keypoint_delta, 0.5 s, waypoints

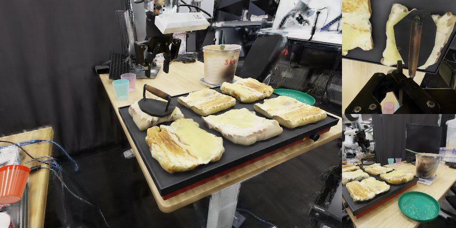R -46 173 576, -13 98 17, -80 0 -60, 62. Camera 382, -1 48 88, 100 2 0

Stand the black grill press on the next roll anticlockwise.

R491558517497499496504499503
